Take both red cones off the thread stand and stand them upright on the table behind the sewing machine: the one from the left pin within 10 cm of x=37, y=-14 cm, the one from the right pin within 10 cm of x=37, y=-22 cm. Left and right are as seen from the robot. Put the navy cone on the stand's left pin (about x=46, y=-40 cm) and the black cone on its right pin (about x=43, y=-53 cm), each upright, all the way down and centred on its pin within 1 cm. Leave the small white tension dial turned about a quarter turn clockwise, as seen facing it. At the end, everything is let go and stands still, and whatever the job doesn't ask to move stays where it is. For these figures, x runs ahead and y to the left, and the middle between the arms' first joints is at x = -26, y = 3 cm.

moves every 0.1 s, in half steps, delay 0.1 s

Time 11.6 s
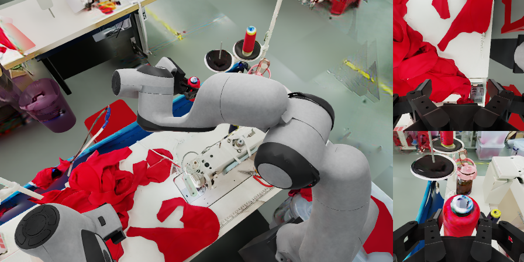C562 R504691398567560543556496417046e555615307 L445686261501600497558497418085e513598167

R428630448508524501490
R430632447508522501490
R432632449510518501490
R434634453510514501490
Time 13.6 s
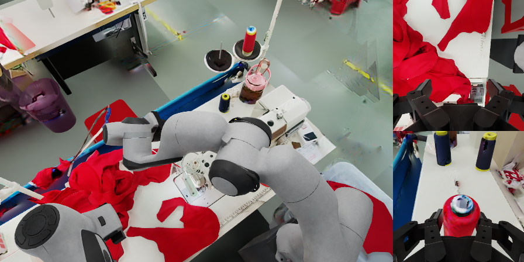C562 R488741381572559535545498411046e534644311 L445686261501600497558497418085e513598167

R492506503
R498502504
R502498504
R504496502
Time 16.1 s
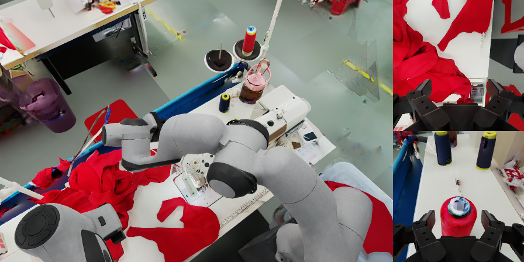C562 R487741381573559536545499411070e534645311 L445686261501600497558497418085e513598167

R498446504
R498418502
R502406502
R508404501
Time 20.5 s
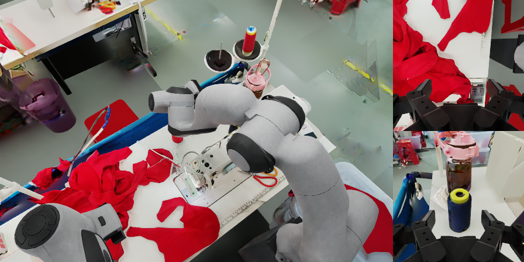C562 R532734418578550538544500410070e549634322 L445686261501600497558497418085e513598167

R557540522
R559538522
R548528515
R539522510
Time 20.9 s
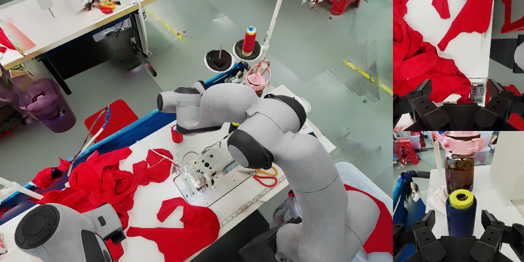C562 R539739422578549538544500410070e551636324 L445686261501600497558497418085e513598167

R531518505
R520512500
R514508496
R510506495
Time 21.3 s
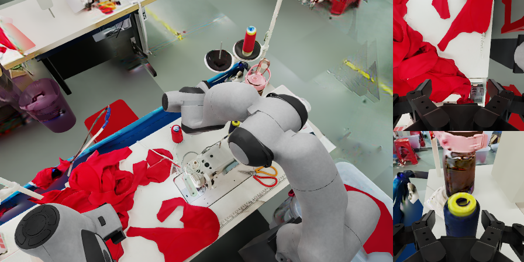C562 R542741424578549538544500410070e551636325 L445686261501600497558497418085e513598167

R510504495
R510502495
R508500495
R506496495
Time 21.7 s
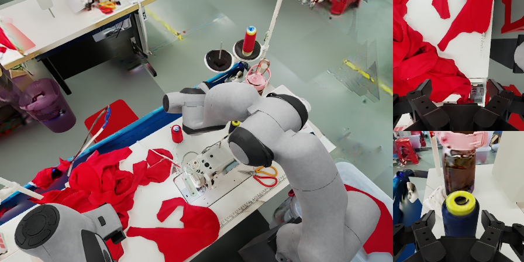C562 R543742424578549539544500410070e552636326 L445686261501600497558497418085e513598167

R502494496
R500492496498500502460
R498492496498500500460
R500494496498500500460
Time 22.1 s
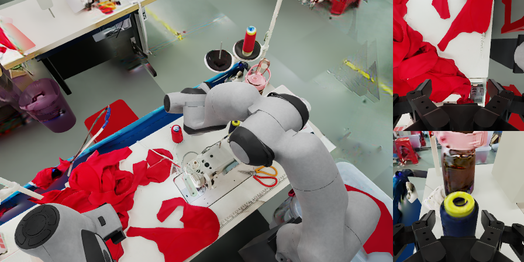C562 R543742423578550539545500410055e552636326 L445686261501600497558497418085e513598167

R500496498498500500460
R502500498498500500460
R502500500498500500460
R500500500500500500460
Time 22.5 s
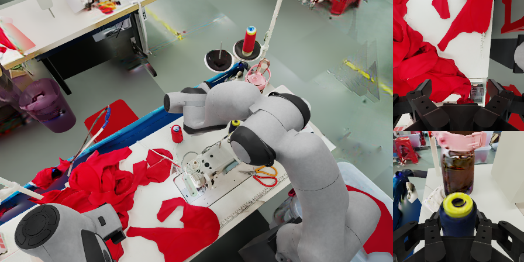C562 R543741423577550538544500410045e553635325 L445686261501600497558497418085e513598167

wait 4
R498492502
R500482502
R500468500
R500456500
R502456498
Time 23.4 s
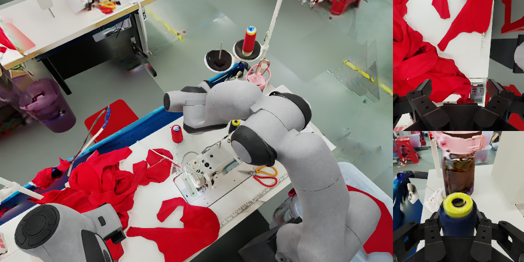C562 R543739424577551539544501410045e553633325 L445686261501600497558497418085e513598167

R504462496
R505476493
R507488493495500494490
R507496493495500494490
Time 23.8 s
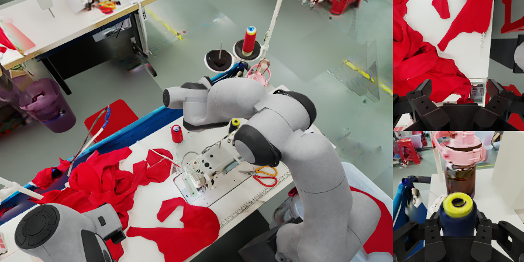C562 R542734424576551540545502411045e554630324 L445686261501600497558497418085e513598167

R505500493495500494490
R506498495
R504496496
R502496498
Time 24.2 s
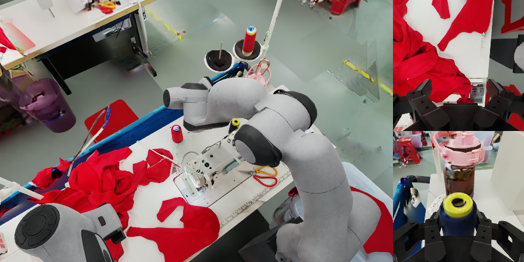C562 R543734423577551539545500411045e554630324 L445686261501600497558497418085e513598167

hold
hold
hold
hold
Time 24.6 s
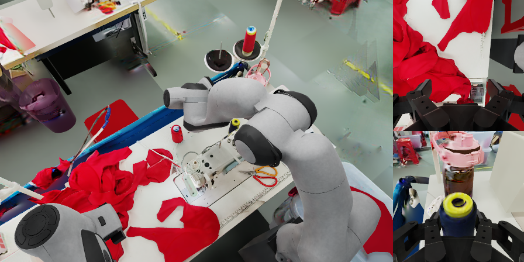C562 R543734423577550539545499411045e554630324 L445686261501600497558497418085e513598167

hold
hold
hold
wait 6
R501492494
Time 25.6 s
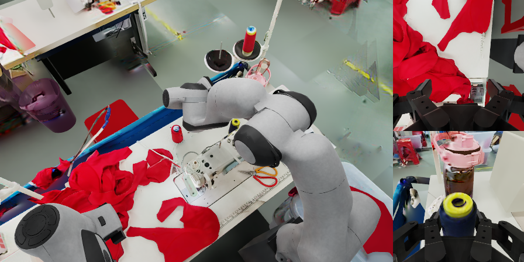C562 R543733423577550539545499411045e554630323 L445686261501600497558497418085e513598167

R499480488
R495446470500494500490
R491414453500490500490
R491380437500484502490
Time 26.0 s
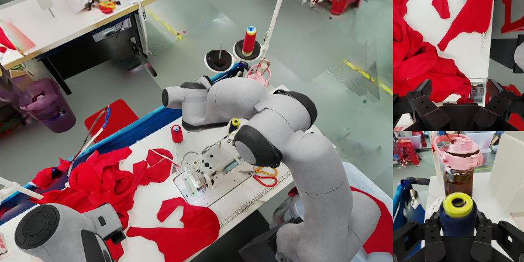C562 R542729422577550540546499411045e555626321 L445686261501600497558497418085e513598167

R496358424500480502490
R504344425500474500490
R509340433500470500490
R515342452502468498490
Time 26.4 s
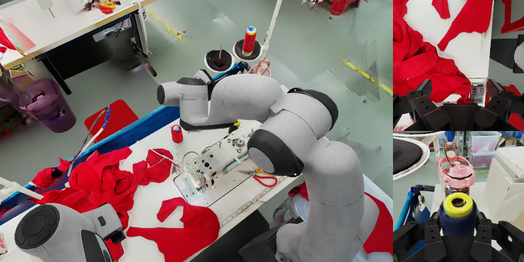C562 R538708414573551546553499415045e561613310 L445686261501600497558497418085e513598167

R515346470502466498490
R513352491502464498490
R509356507502462500490
R505360524502462500490
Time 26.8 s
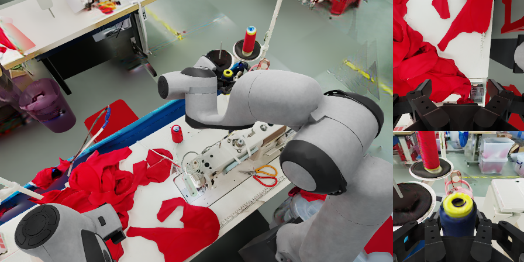C562 R539683412566551555565499424045e571601299 L445686261501600497558497418085e513598167

R504362536502464500490
R504366552504468500490
R499368563504470498490
R492372575506474497490
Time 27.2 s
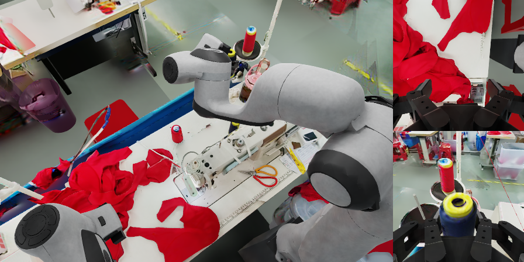C562 R539662418556552564575499434045e579596292 L445686261501600497558497418085e513598167

R483374586506478497490
R480394591506484497490
R476414591504490498490
R472454590502494500490
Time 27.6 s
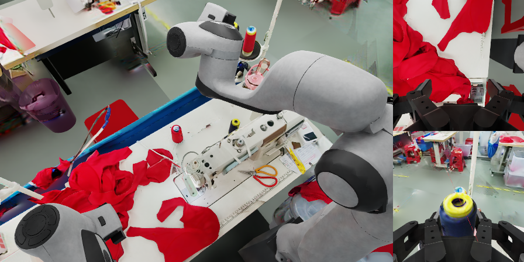C562 R538642427551550570581500441045e580596293 L445686261501600497558497418085e513598167

R466490592
R467518584
R470534576
R478538557
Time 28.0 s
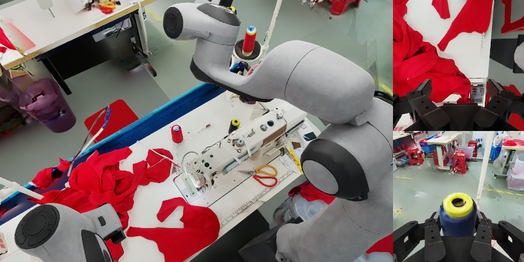C562 R535640436551550570581499441045e577599298 L445686261501600497558497418085e513598167

R484538542
R491534529
R494530521
R494534517
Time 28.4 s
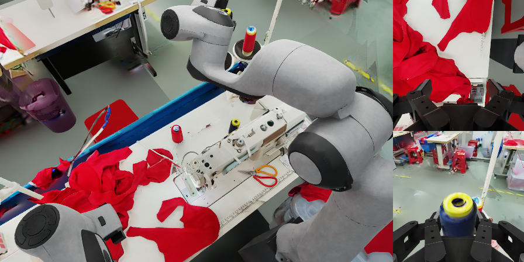C562 R533645440552550569581498441045e574601302 L445686261501600497558497418085e513598167

R496540517
R496554515
R498568514
R499586512
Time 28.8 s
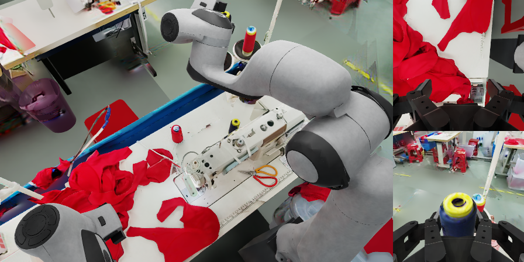C562 R533650440551551569581497441045e573602303 L445686261501600497558497418085e513598167

R501598512504498504490
R501600512506498501490
R501596512508496501490
R501580510508496501490
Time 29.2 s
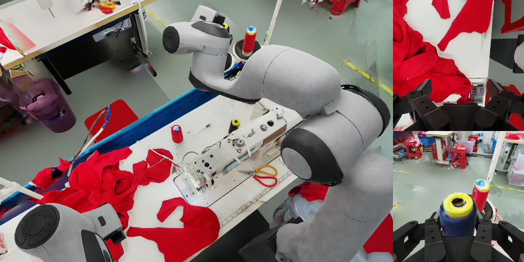C562 R532663440552552568581497441045e571604305 L445686261501600497558497418085e513598167

R501566510508496501490
R501554510508496501490
R501548510508496501490
R501542508506496501490
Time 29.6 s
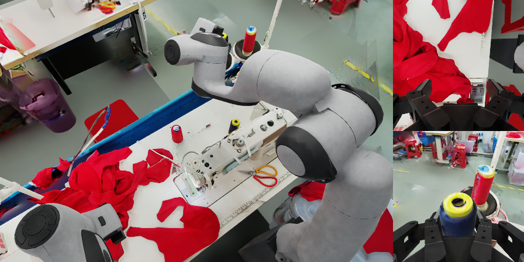C562 R533671441552552568581497441045e570605307 L445686261501600497558497418085e513598167

R501540508506496501490
R499530508506496503490
R499522510508496503490
R499516510508496503490
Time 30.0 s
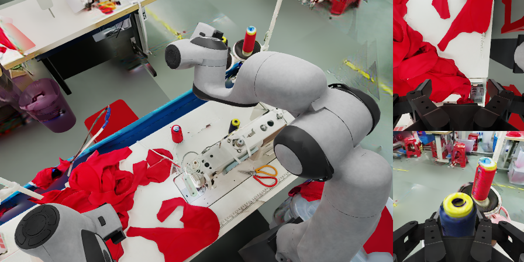C562 R533675440552552568581497441045e570606308 L445686261501600497558497418085e513598167

R501512510508496501490
R501512508506496501490
R501512508506496501490
R501514506
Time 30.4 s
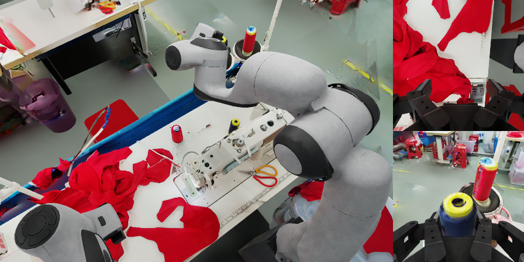C562 R532675441551551570581498442045e570606308 L445686261501600497558497418085e513598167

R502510504
R500506502
hold
hold
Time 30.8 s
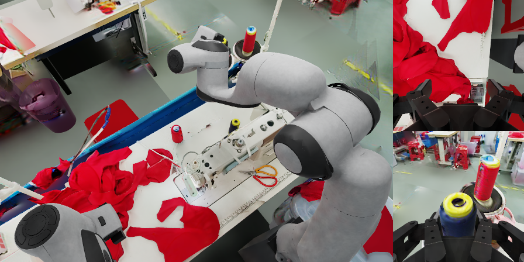C562 R533677442550550571582499442045e570606308 L445686261501600497558497418085e513598167

hold
hold
hold
R500498500500502500525
R500498500500502500525
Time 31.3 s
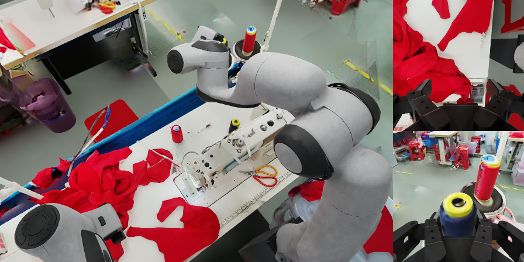C562 R533677442550550571582499443045e570606308 L445686261501600497558497418085e513598167

R500498500500502500525
R500498500500502500519
R500498500500502500508
hold
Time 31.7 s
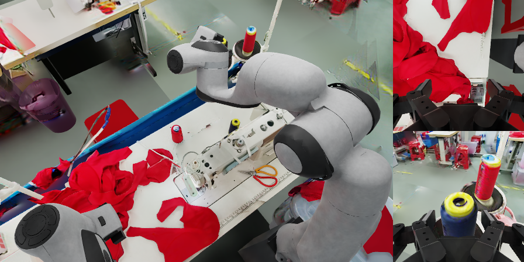C562 R532677441550550571582500443070e570606308 L445686261501600497558497418085e513598167

hold
hold
hold
hold
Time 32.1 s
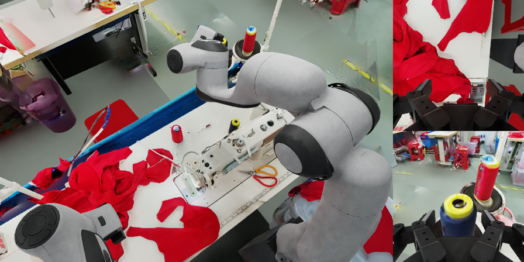C562 R533676442550550571582500442070e570606308 L445686261501600497558497418085e513598167

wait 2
R500490500
R500478500
R500446500
R500418498
R503404494496496500500
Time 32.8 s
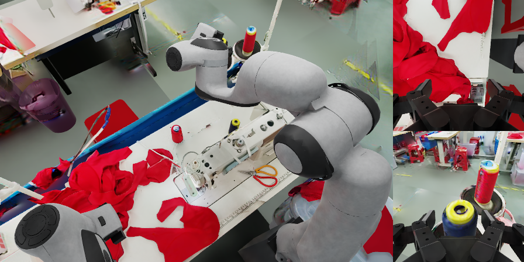C562 R532672443551549571581501441070e570605307 L445686261501600497558497418085e513598167

R509400491494492499500
R529422485490480501500
R548448483486472502500
R576478480478454504500
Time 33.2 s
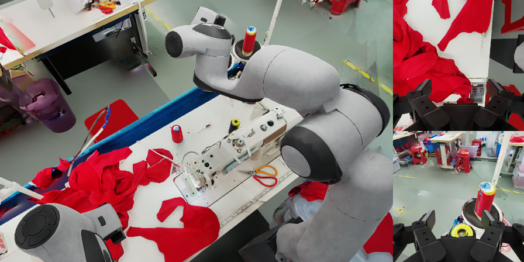C562 R533658444547550573584501446070e575602304 L445686261501600497558497418085e513598167

R599498471474440505500
R618512461472434505500
R629518450472432505500
R615522445476440505500
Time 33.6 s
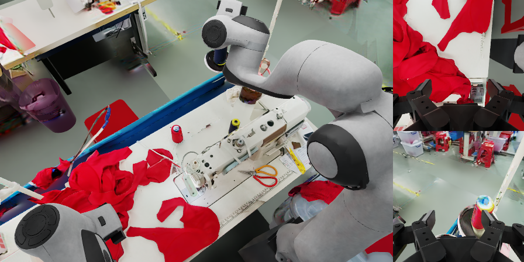C562 R548658446522560577596498473070e585597298 L445686261501600497558497418085e513598167

R595522445482448504500
R559520449488460503500
R533518456490470503500
R510512463494480503500
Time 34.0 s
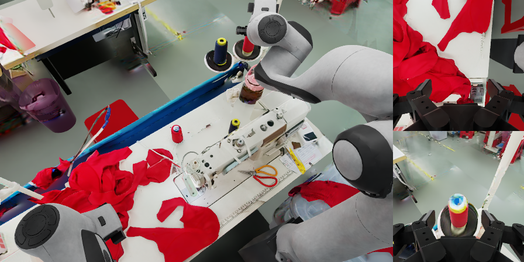C562 R561660443505566575600499494070e593594293 L445686261501600497558497418085e513598167

R500506468496488500500
R499502472500492500500
R499500472500492502500
R499498474500492502500
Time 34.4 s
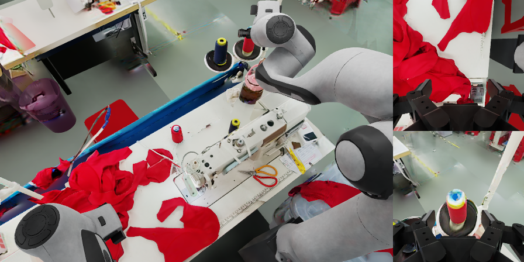C562 R561661442503567574600499496070e594594292 L445686261501600497558497418085e513598167

R501500474500492502500
R503500475
R506500479
R505498487
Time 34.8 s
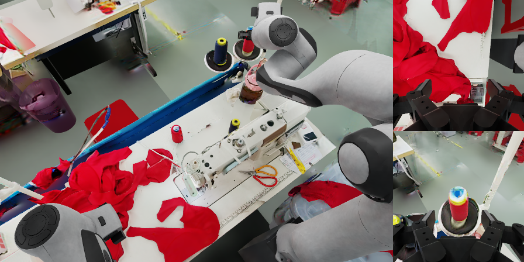C562 R561661439501567574600500499070e595593290 L445686261501600497558497418085e513598167

R502500496
hold
R497502506
R495502507
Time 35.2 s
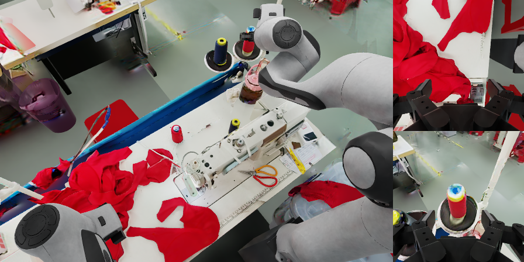C562 R562660438500567574600500500070e595593289 L445686261501600497558497418085e513598167

R495502507
R497502506
R499502508
R499502508
R499502508
R499502508
R499502508
R499502508
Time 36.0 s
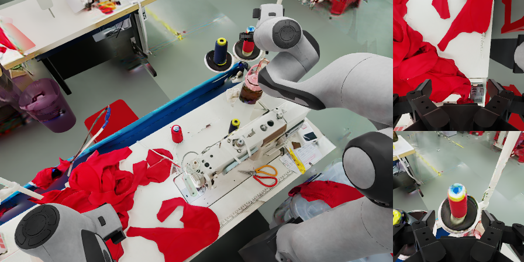C562 R562661438500567574600500500070e595593289 L445686261501600497558497418085e513598167

R498508516
R499514524
R499530542
R498544559
